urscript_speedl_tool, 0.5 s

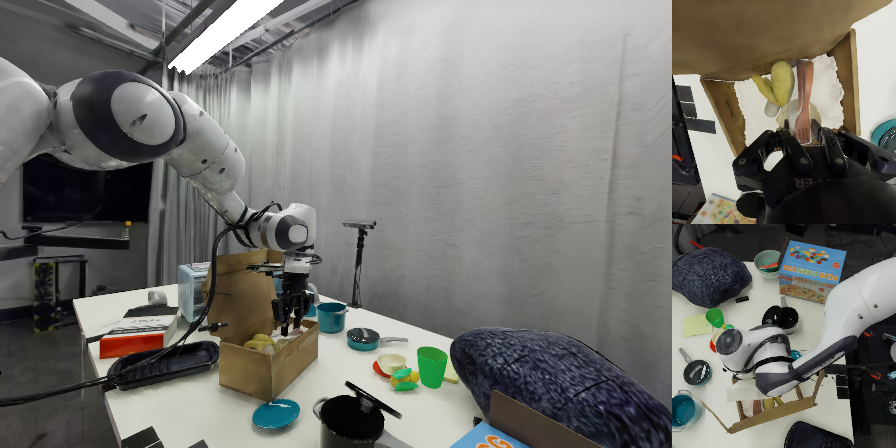R -113 330 744, -6 100 -7, 60 9 79, 43. Camera 444, 0 4 100, 100 -4 0

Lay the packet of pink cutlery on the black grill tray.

speedl(in_tool([0.000, -0.001, 0.009, 0.00, 0.00, 0.00]), a=5)
rq_move(129)
